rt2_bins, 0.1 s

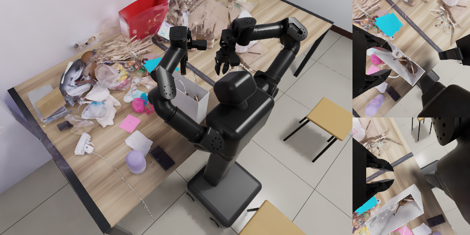R 259 -194 348, -2 0 -100, 47 88 0, 25. L 394 -20 386, -6 -6 -100, -69 73 0, 59. Camera -222 628 1270, 39 -37 -84, -69 -72 0

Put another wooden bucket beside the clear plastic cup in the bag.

1 128 128 128 128 128 128 185 128 128 128 128 128 128 94
